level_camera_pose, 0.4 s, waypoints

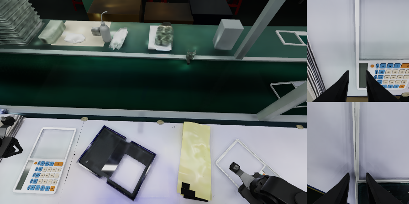R 357 633 -28, 1 100 -1, 77 0 63, 28. L -542 569 106, 1 100 0, 100 -1 -4, 28. Base. Camera 651, 1 86 50, 100 -1 0
R589658243501600499577500563028 L364642276501600500600499496028 B500500500

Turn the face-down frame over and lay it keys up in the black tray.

R588659244501600499578500563028 L364641277501600500600499496028
